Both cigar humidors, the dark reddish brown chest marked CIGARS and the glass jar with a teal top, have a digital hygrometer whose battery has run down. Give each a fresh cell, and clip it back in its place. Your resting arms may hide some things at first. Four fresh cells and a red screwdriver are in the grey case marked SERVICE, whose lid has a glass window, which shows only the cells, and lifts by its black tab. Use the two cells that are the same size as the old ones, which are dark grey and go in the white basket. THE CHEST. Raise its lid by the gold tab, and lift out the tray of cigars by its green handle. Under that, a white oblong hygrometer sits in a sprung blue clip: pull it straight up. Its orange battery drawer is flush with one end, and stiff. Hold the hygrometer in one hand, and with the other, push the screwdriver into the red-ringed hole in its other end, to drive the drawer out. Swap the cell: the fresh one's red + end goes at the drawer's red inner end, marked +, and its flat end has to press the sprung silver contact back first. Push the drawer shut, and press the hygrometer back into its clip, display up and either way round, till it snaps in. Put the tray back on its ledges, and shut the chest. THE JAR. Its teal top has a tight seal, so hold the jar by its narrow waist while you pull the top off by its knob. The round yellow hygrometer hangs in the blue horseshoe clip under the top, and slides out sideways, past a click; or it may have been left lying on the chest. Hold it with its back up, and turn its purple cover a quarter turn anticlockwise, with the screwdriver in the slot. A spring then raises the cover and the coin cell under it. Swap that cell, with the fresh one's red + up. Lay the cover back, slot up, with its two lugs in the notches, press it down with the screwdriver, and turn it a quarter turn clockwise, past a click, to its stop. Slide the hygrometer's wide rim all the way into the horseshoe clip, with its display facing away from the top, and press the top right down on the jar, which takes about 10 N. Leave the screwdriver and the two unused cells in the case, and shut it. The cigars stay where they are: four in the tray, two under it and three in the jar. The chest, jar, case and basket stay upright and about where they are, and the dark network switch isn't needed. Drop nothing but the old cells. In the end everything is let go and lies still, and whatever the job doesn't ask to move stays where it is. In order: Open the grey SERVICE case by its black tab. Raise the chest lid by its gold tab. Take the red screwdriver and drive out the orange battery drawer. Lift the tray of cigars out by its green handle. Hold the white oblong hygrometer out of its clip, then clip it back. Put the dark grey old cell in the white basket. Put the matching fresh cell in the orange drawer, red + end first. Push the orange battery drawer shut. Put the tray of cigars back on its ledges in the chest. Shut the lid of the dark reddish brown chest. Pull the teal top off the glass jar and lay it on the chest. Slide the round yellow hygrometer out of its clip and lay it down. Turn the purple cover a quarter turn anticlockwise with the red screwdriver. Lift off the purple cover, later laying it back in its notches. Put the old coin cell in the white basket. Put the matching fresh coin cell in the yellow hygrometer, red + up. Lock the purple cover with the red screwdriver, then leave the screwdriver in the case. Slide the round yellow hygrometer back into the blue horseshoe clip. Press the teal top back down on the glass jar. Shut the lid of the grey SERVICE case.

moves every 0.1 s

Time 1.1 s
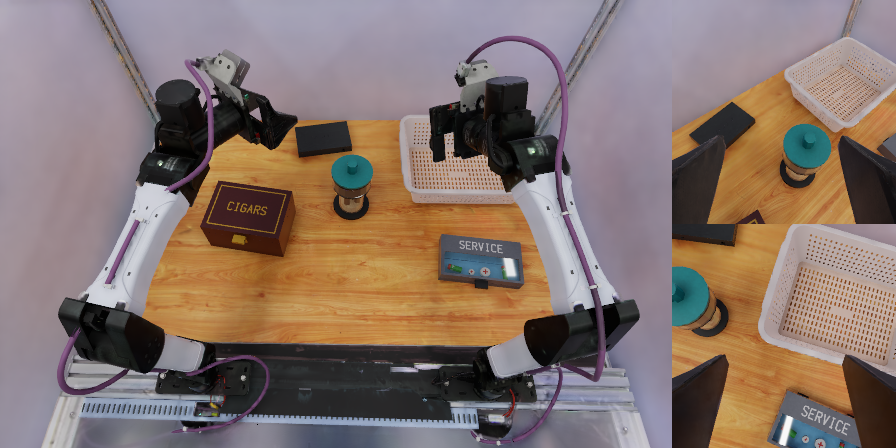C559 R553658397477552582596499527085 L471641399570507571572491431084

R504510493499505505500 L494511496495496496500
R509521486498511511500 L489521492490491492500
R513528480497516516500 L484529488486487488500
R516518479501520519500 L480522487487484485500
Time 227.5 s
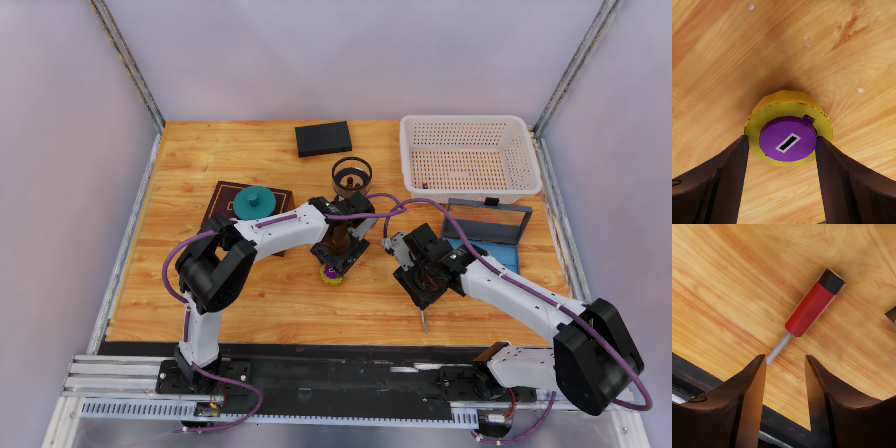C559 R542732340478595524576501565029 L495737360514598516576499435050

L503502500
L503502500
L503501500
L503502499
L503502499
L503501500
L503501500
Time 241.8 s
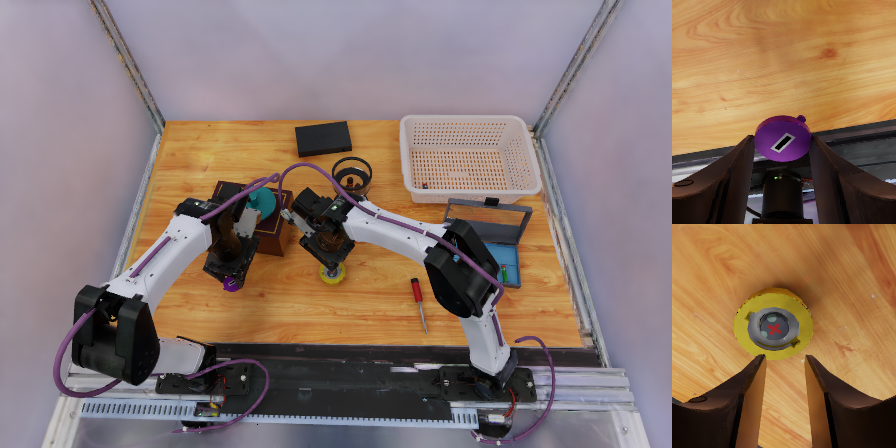C559 R493731360480597517564500577029 L439720344504600509596498473041

R492503500498497499500 L499504498
R495503499497497499500 L500503499
R497502498498497499500
R499501497498498500500
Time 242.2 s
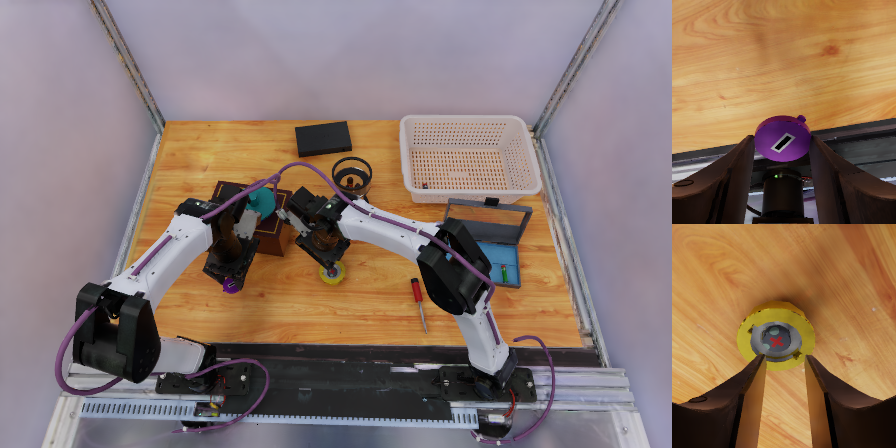C559 R491732361481597516563500577029 L439721343504600507596498473041

R500500496498498500500
R500500496
R500500496
R500500496
R500500496
R501499497
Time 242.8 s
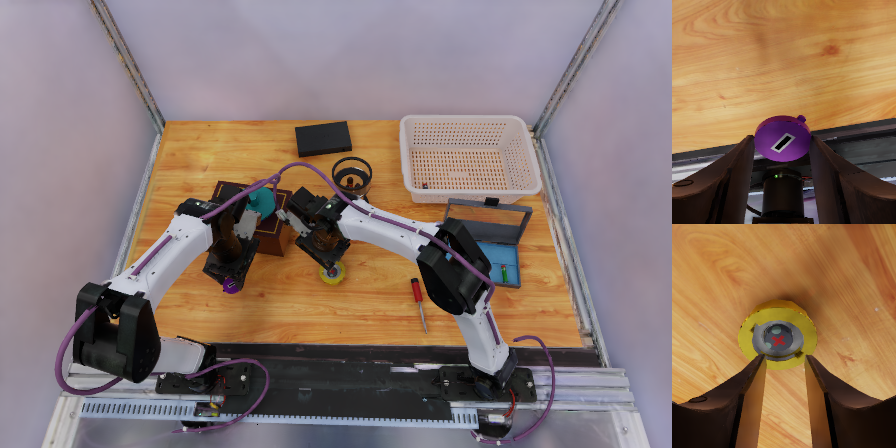C559 R491732361480597515563501578029 L439721343504600507596498473041

R500499498
hold
hold
hold
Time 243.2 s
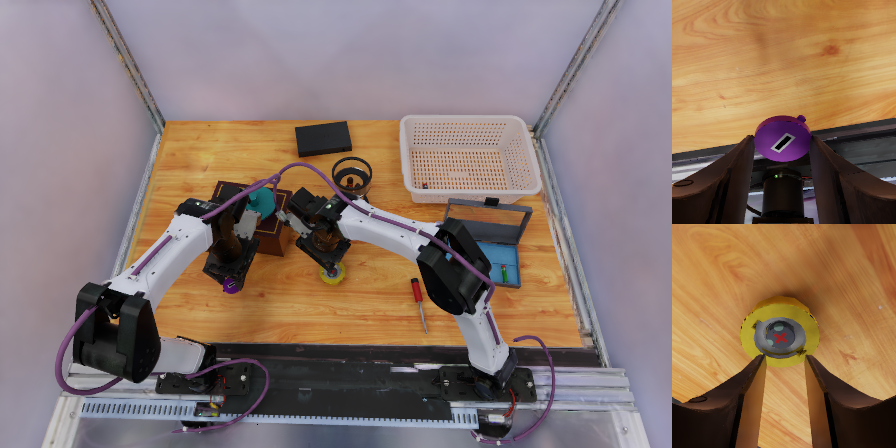C559 R491732360481597514562501578029 L439721343504600507596498473041

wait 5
R499503500
R499506500
R498509499
R497512499500499500500
R497514499
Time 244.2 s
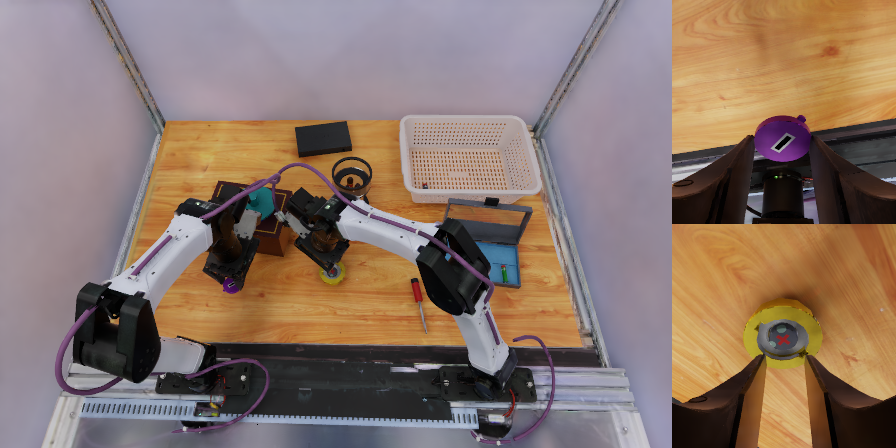C559 R490732360480597514561501579029 L439721343504600507596498473041

R497515500
R499512500
R500510500
R501509499
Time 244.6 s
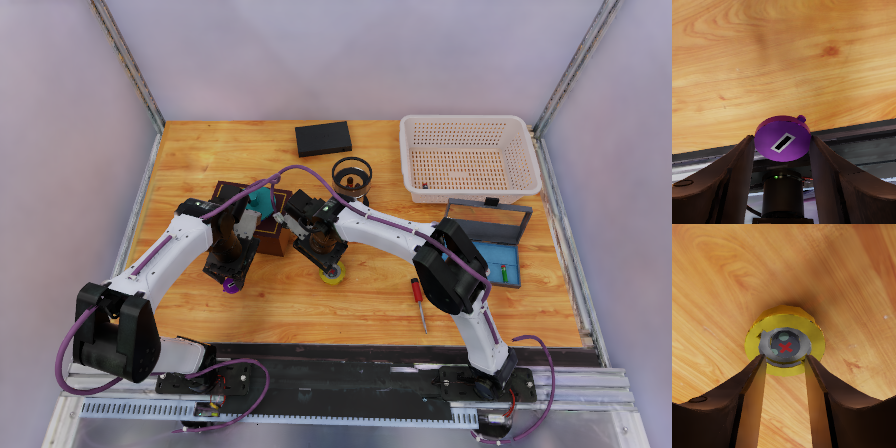C559 R489733360480597514561501579029 L439721343504600507596498473041

R501508499
R502508499
R502508499
R502506499
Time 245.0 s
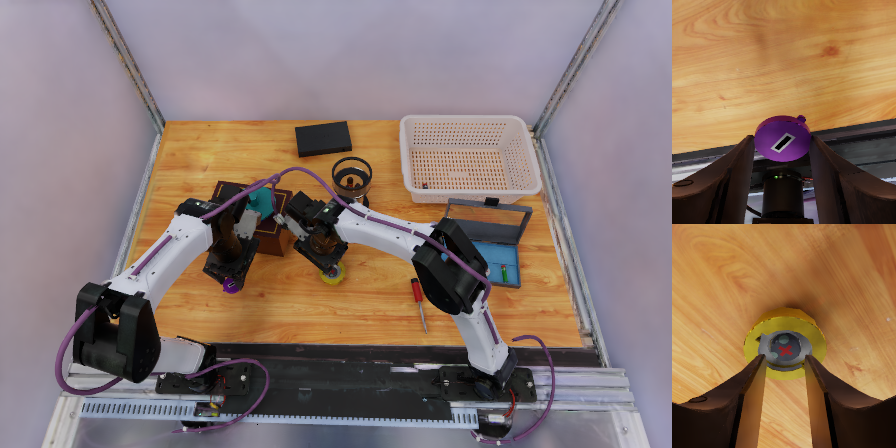C559 R490734360480597514561501579029 L439721343504600507596498473041

R501503500
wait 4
R501501500
R501502500
R501503500
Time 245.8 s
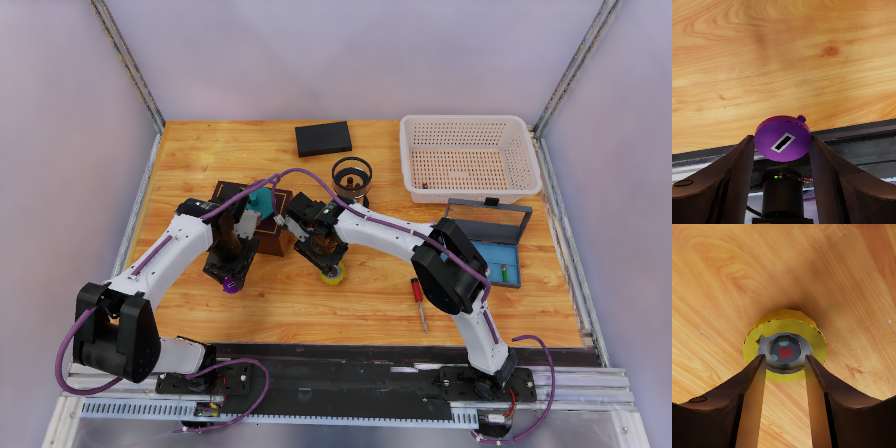C559 R490735360480597514561501579029 L439721343504600507596498473041

R501504500
R501503500
hold
R500502500
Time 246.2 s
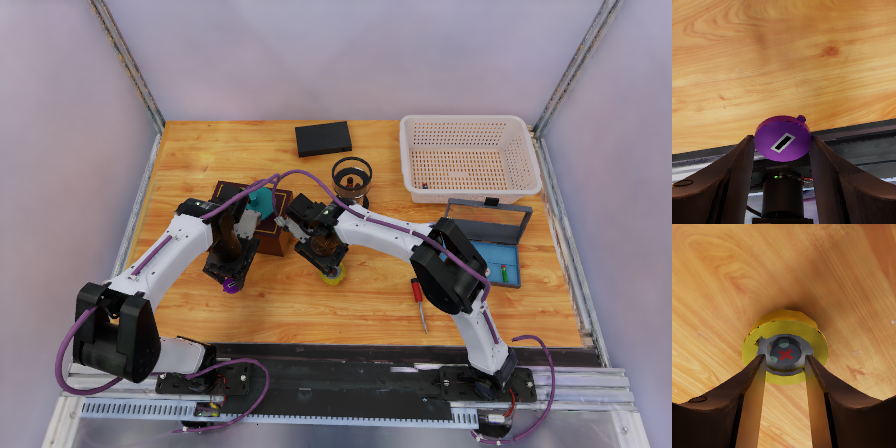C559 R490736360480597514561501579029 L439721343504600507596498473041

R500504500
R500505500
R500506500
R499506501
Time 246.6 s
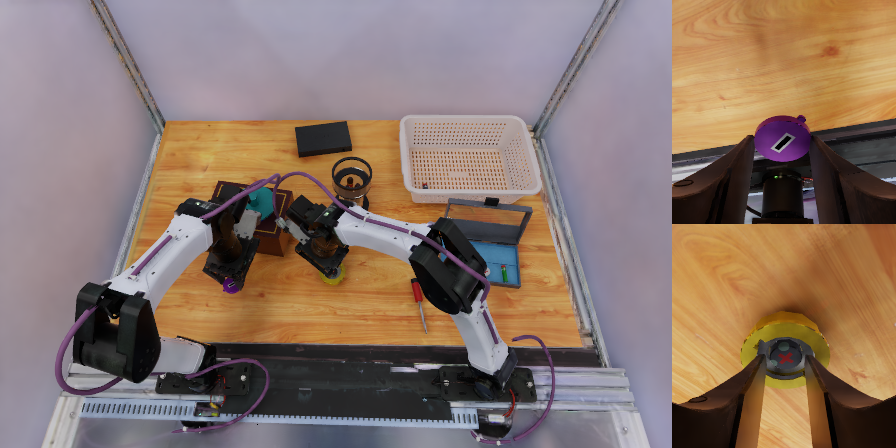C559 R490738360480597514561501579029 L439721343504600507596498473041

R499507501
R499505501
R500503501
hold
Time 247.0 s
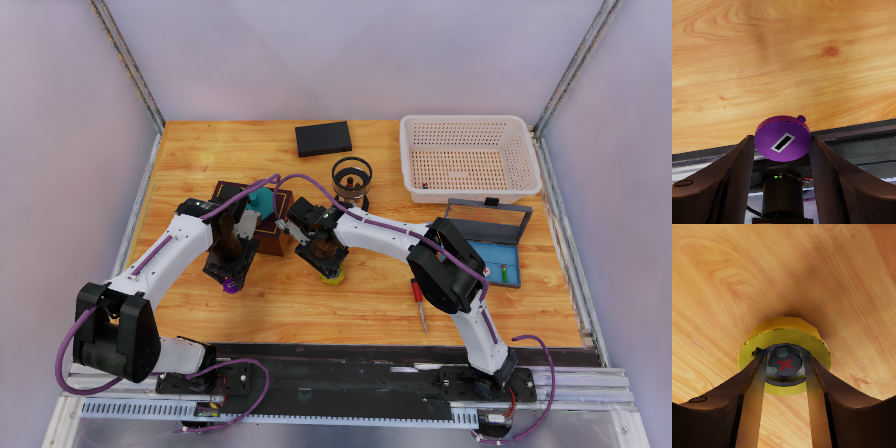C559 R490739360481597513561501579029 L439721343504600507596498473041

hold
hold
R500500501500501500471
R500500500500501500471
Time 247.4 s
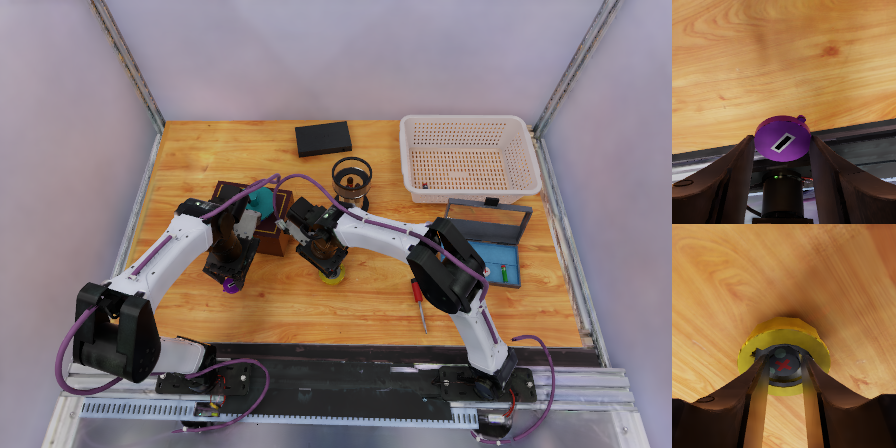C559 R490739360480597514561501579023 L439721343504600507596498473041

R500500500500501500477
R500500500500501500477
R500500500500501500477
R500497500
R500494500
R500491500
R499487501
R499480501
R499473501
R499475501
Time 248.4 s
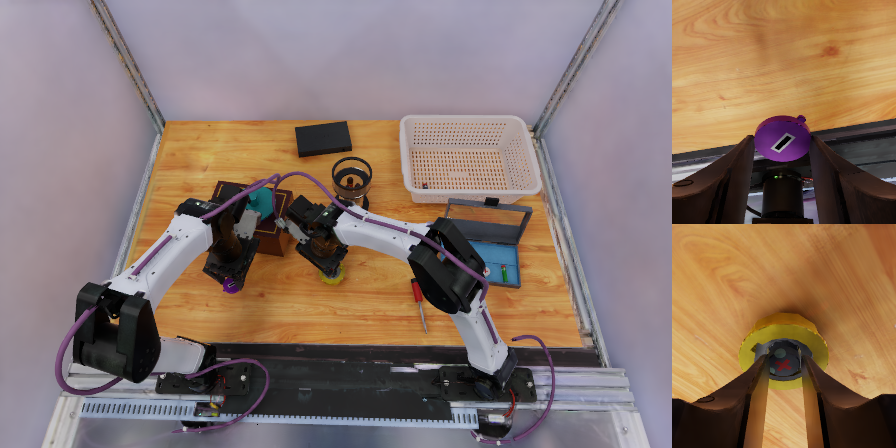C559 R490737360481597513561501579023 L439721343504600507596498473041

R499479501
R500484500
R500484500
R498484502
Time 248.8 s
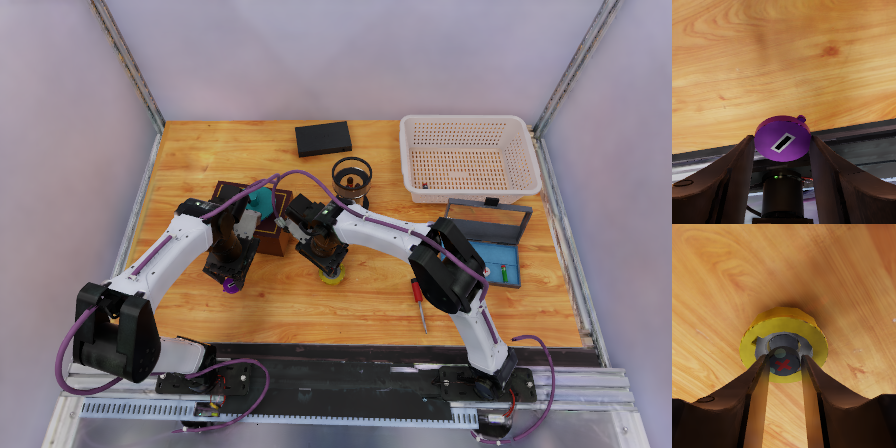C559 R491737359482598512561501579023 L439721343504600507596498473041

R498484502
R497485502
R498488502
R499491501
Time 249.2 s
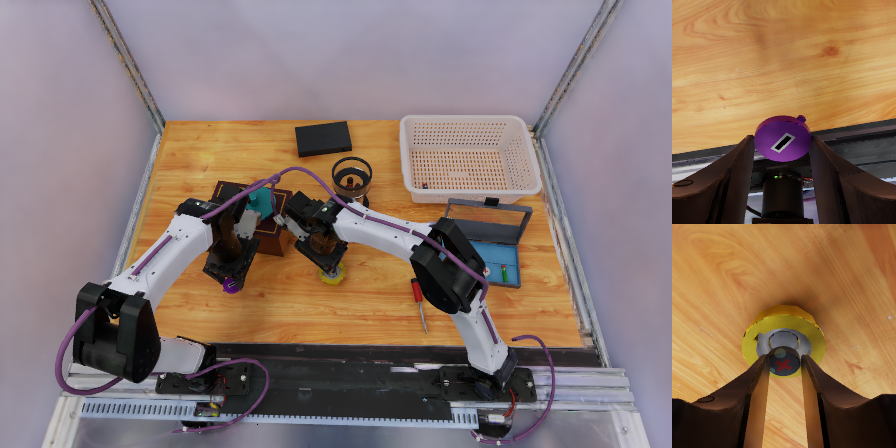C559 R490735360482597513561501579023 L439721343504600507596498473041

R500492501
R499493501
R499495501
R499498501
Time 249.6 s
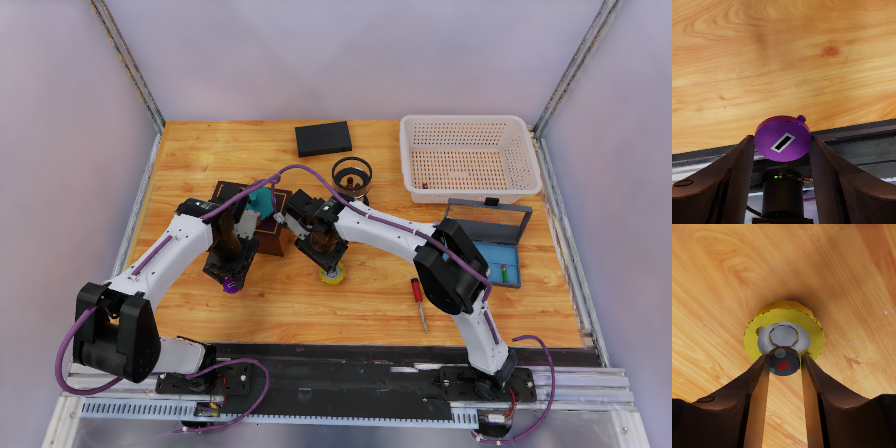C559 R490733360481597513561501579023 L439721343504600507596498473041

hold
R499502500
R499502500
R499502500
hold
R499502500
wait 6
R508494510501504501490
R517487520503508501490
R525480529504513502490
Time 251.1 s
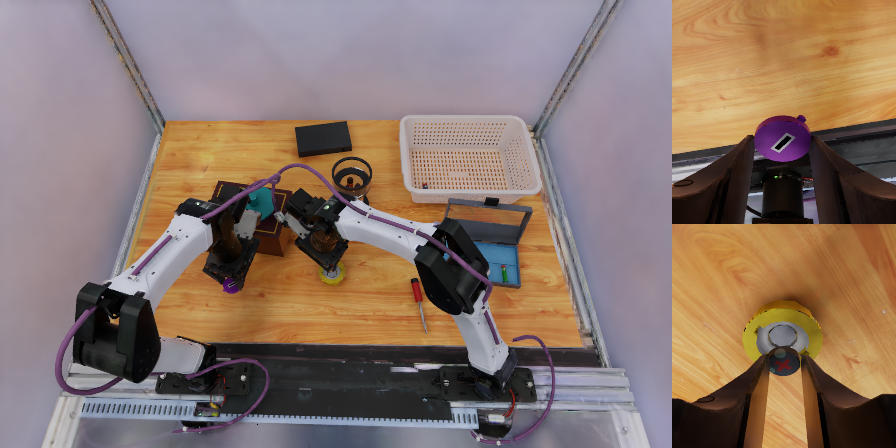C559 R491732361480597514563501578023 L439721343504600507596498473041

R523480526503511502490
R528476529504512502490
R531475528504512501490
R535474530504513500490
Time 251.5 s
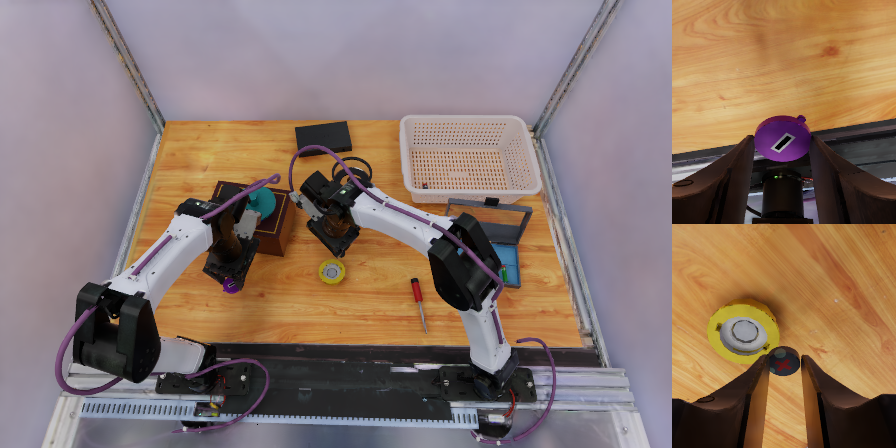C559 R496728368479596518570502572023 L439721343504600507596498473041

R530478524504511500490
R532477525504511500490
R534477524504511500490
R539476527503512499490
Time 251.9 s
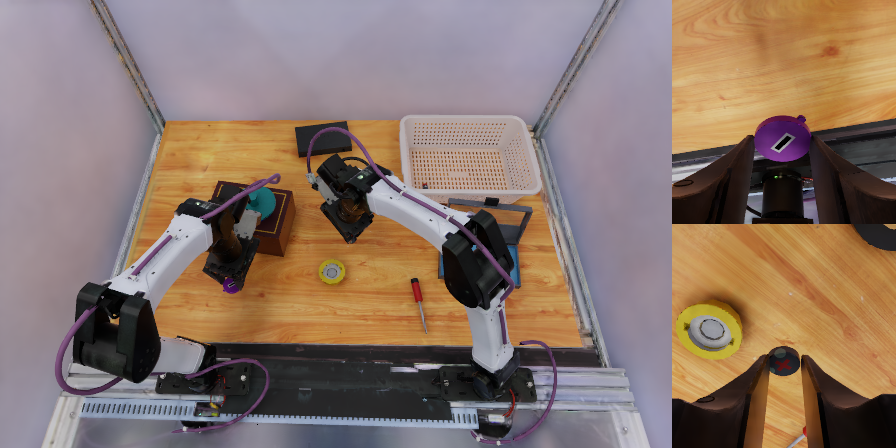C559 R504722376479595524578501563023 L439721343504600507596498473041

R534479523503510499490
R535479524503510499490
R536480522503509499490
R541478525503510499490
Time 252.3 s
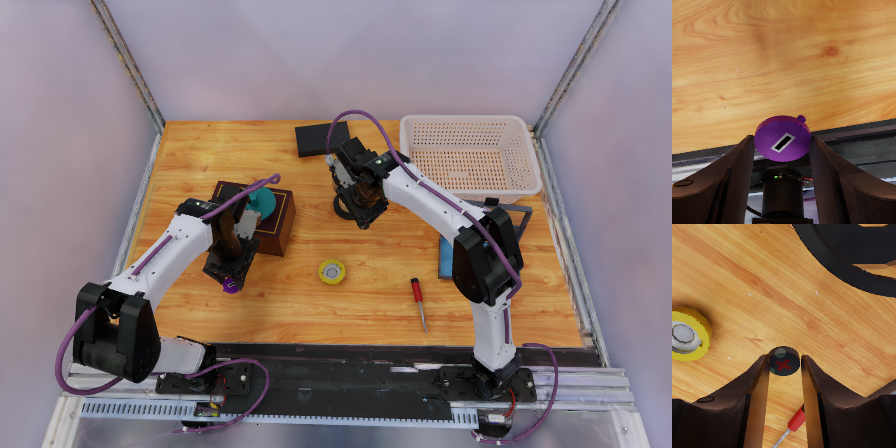C559 R512718383481594528583500555023 L439721343504600507596498473041

R535480521503508499490
R537480521503509499490
R537481521503508499490
R542481524503509499490
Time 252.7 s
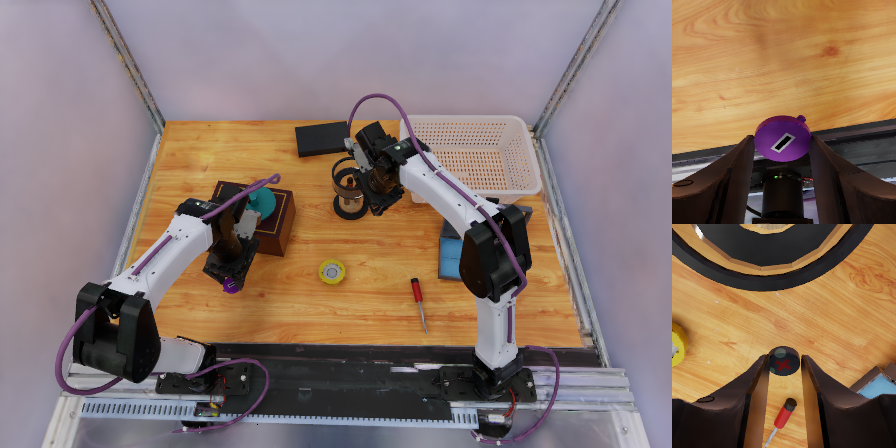C559 R520714391483593532588500547023 L439721343504600507596498473041

R536483520503507499490
R538485521503507499490
R537487520502506499490
R541487524502508500490
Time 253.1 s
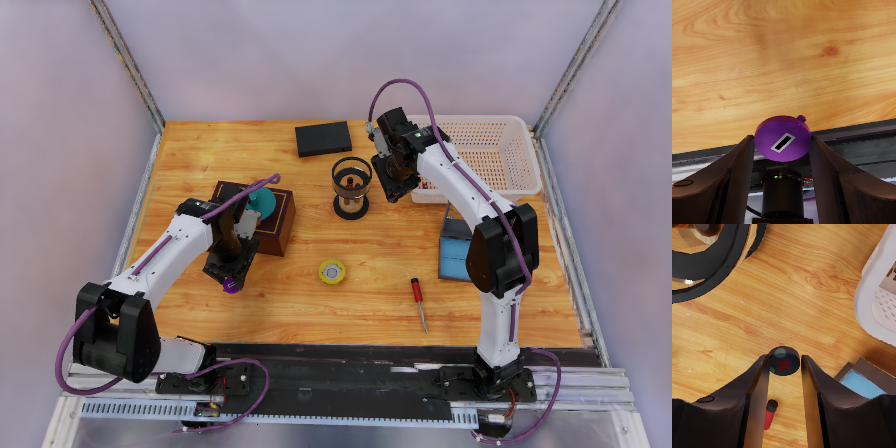C559 R529710397484592536592500540023 L439721343504600507596498473041

R535490519502506499490
R536496520501507499490
R536503519500506499490
R540503524500508500490
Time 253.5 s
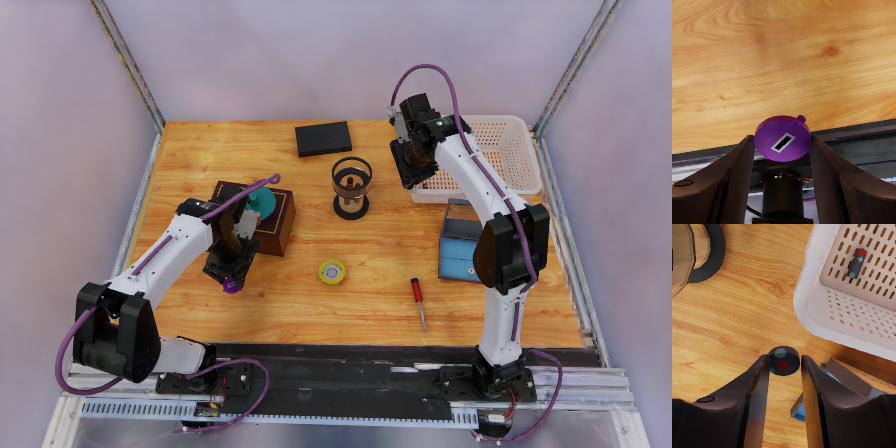C559 R540705404487590542595500530023 L439721343504600507596498473041

R533506520499506499490
R535513522499507499490
R533520521498507499490
R538522525499509500490
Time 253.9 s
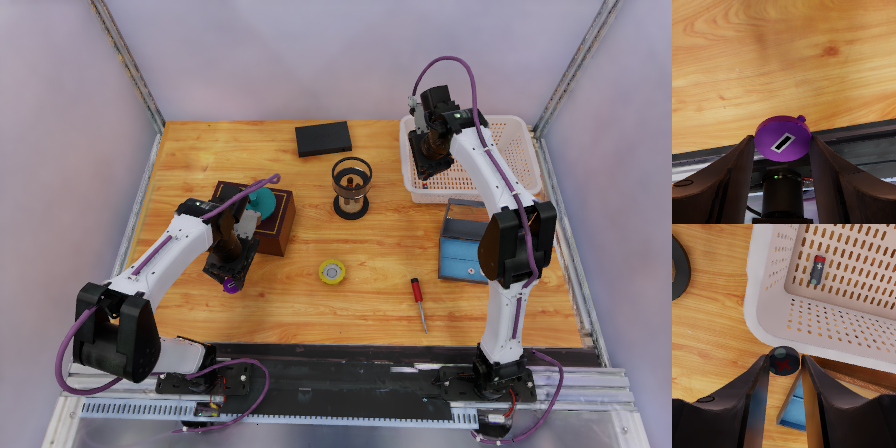C559 R548705409490589544597500523023 L439721343504600507596498473041

R531518522500507500490
R532521524502507501490
R529524525503507501490
R530530527503507501490
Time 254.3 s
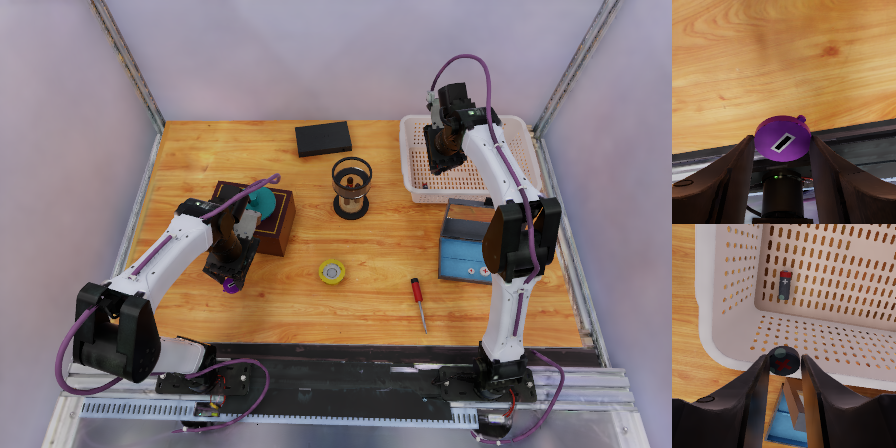C559 R558708416493588548599500514023 L439721343504600507596498473041

R526533521500506501490
R524538515498505500490
R518537511497503500490
R515535509498502501490
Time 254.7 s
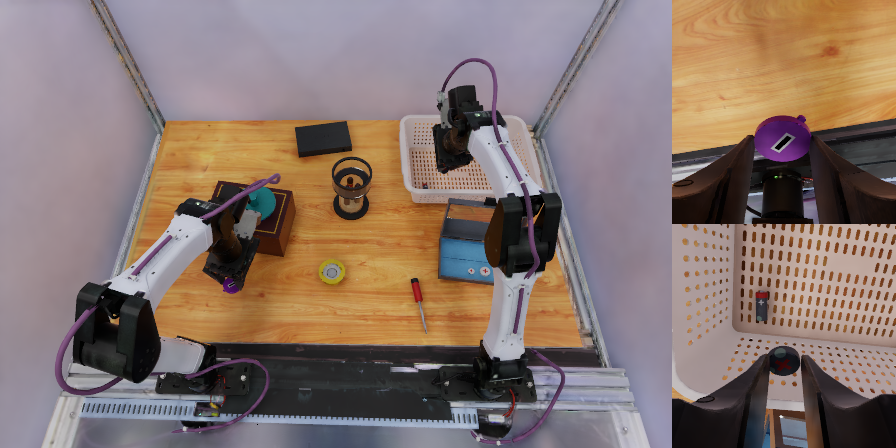C559 R563713421495587549600500509023 L439721343504600507596498473041

R515534508498502501490
R515532506497502501490
R514530506497502500490
R512528505
